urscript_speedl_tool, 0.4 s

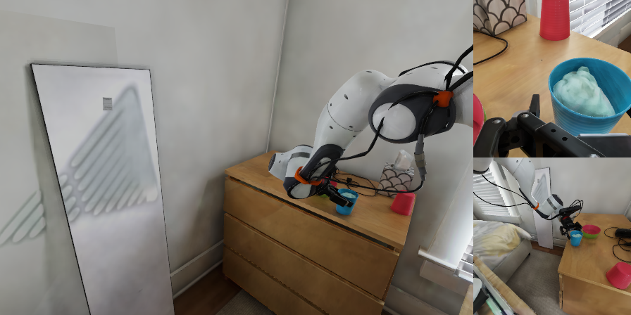R 462 459 810, 91 41 3, 4 -1 -100, 89. Camera 516, 2 36 93, 100 -7 0

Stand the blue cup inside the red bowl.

speedl(in_tool([0.001, 0.001, 0.001, 0.00, 0.00, 0.00]), a=5)
rq_move(0)
